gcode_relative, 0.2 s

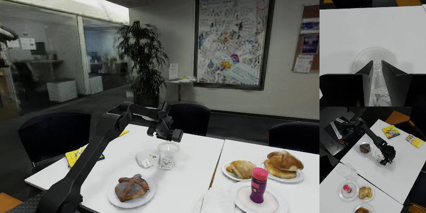R 639 42 82, 63 4 -78, 6 -100 0, 13. Camera -165 -434 538, 80 53 -28, 54 -84 -2

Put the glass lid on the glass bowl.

G91 G1 X-20.6 Y3.0 Z38.4 A0.2 B0.2 C0.4 S0.0
